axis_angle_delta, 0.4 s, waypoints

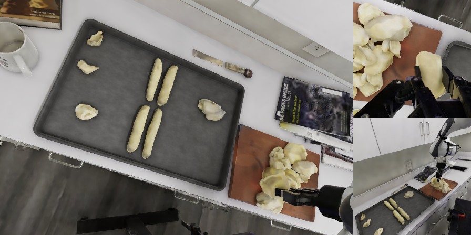R 343 -297 174, 9 15 -98, 5 99 16, 34. Camera 449 200 724, 19 -32 -93, -7 -95 32

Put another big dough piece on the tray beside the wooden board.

position: 7.2 11.6 -3.1; rotation: 0.48 0.41 -0.77 31.4; gripper: 0.0
